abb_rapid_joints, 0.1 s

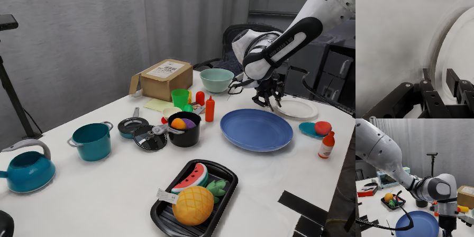R joints -16 48 -6 -84 -27 114 -140, 570 -325 29, -38 -37 -84, -59 -61 54, 29. Camera 315 577 500, 57 -63 -53, -75 -66 -2
MoveAbsJ [-15.6,47.8,-5.5,-84.5,-26.9,114.2,-139.7], vmax, fine, tool0;
g_MoveTo 29.3;

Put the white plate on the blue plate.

MoveAbsJ [-15.7,48.3,-6.1,-85.1,-27.6,115.7,-139.3], vmax, fine, tool0;
g_MoveTo 29.5;
